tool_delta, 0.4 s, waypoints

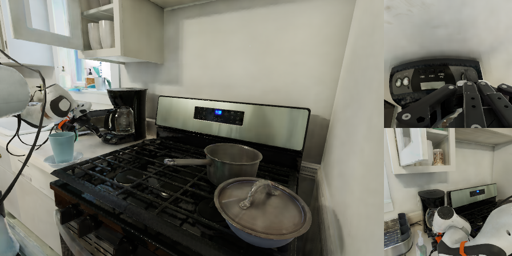R -516 310 1038, 40 79 48, -77 0 64, 0. Camera 350, 1 22 97, 100 -5 0

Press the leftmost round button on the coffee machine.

R498500512499499499500
